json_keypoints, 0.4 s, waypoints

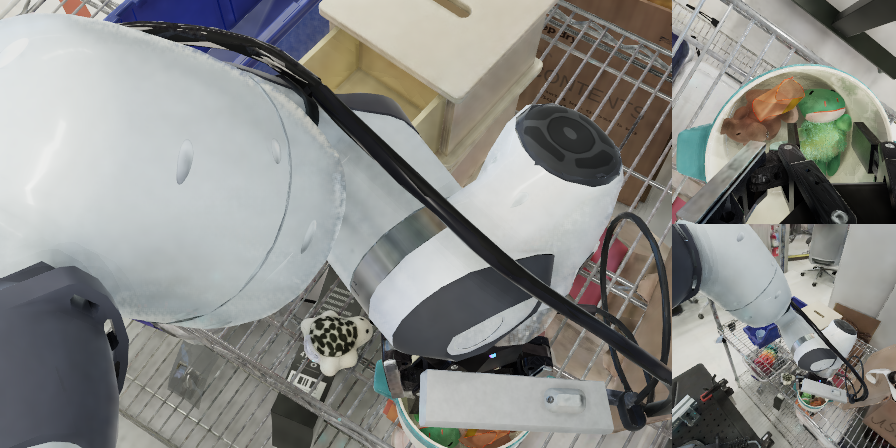R 578 -100 37, -18 4 -98, -60 79 15, 47. Camera 275 -207 910, 39 28 -88, 59 -81 0
{"arm": {"points": [600.5, -105.2, 154.3, 598.1, -126.4, 31.6, 558.4, -73.9, 41.4]}}

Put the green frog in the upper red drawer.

{"arm": {"points": [608.0, -108.4, 146.7, 609.1, -127.8, 23.7, 568.5, -75.6, 33.2]}}
